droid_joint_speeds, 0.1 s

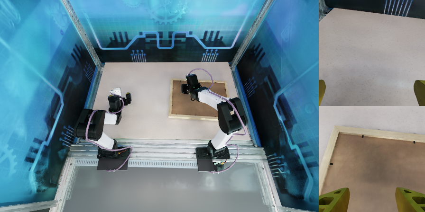R joints 20 97 59 -8 12 13, 429 -176 118, 70 5 -71, 7 -100 -1, 47. L joints -6 89 20 48 -10 -8, 381 293 100, 93 8 -36, 11 -99 6, 93. Camera -184 0 955, 49 2 -87, 1 -100 -2

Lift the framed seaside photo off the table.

[0.19, 0.65, 1.28, -1.29, -0.18, 0.43, 0.51, 0.00, 0.00, 0.00, 0.00, 0.00, 0.00, 0.00]
